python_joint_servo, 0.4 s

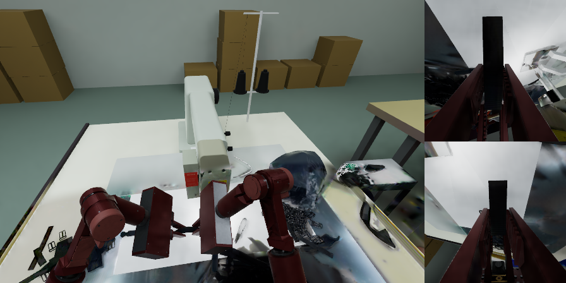R joints 137 -110 -103 -93 11 110 111, 471 37 120, 21 43 -88, -97 -4 -25, 16. L joints 52 100 -58 -109 -22 105 -135, 474 86 101, 25 -49 -84, 96 5 26, 16. Base. Camera 139 0 689, 81 -1 -59, -1 -100 1
right.servo_j([2.391, -1.922, -1.791, -1.616, 0.200, 1.924, 1.936])
right.gripper.move(0.016)
left.servo_j([0.904, 1.745, -1.018, -1.894, -0.380, 1.827, -2.353])
left.gripper.move(0.016)
base.move(0.000, 0.000, 0.000)

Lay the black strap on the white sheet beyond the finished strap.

right.gripper.move(0.031)
left.servo_j([0.904, 1.745, -1.018, -1.894, -0.382, 1.825, -2.355])
left.gripper.move(0.008)
